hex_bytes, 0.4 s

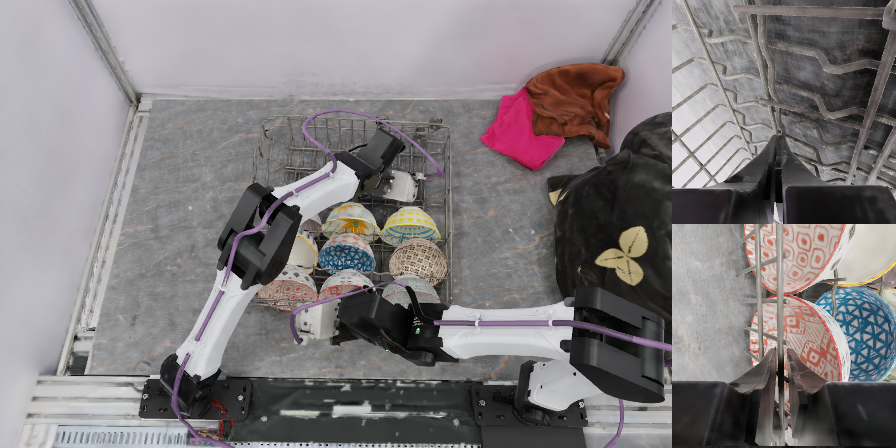R -3 888 308, -61 64 47, 8 -54 84, 11. L 33 945 644, 14 82 56, -19 58 -79, 0. Camera 978, -2 88 48, 100 2 0

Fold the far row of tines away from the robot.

8058047FB8007FB7FEFFF7EF8768917DE7F87F0FFF
